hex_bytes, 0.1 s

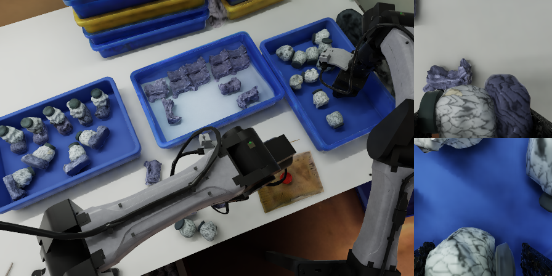R 396 675 412, 2 100 4, 51 -5 86, 70. L 7 588 89, -22 97 0, 96 22 17, 69. Camera 702, 0 94 35, 100 0 0

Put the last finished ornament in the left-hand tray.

7FE8027A77E780E8024058717867FE81B7EA7A5535
